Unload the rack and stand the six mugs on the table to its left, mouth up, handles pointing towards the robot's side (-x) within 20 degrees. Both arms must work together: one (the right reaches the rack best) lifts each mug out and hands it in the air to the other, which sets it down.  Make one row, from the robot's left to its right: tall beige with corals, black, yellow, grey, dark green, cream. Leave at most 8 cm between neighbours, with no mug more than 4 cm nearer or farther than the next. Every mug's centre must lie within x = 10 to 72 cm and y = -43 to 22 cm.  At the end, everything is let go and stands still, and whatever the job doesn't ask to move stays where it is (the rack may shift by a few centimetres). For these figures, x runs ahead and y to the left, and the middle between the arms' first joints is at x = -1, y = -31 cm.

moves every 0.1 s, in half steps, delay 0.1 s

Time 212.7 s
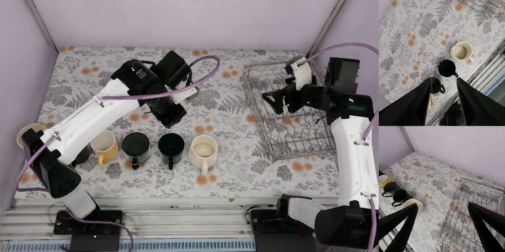C559 R566656378451557566581501559093 L493672362526592529564506424049

hold
hold
hold
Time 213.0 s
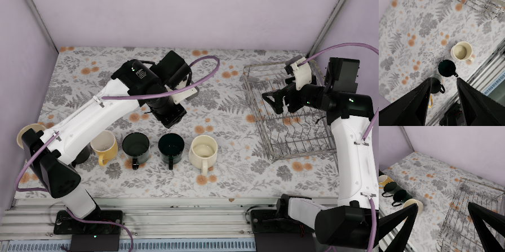C559 R566656378451557566581501559093 L493672362526592529564506424049

done
